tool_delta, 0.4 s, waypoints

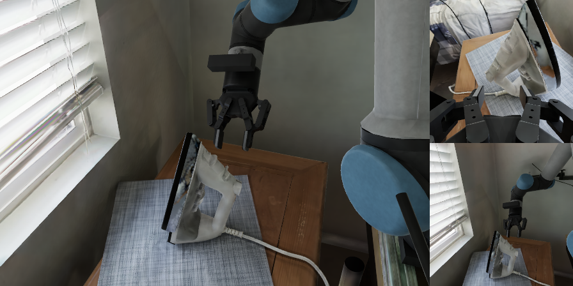R 36 432 608, -15 68 -72, -91 19 38, 50. Camera 621, 0 58 81, 100 0 0

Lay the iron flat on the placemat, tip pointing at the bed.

R456502531487520448499
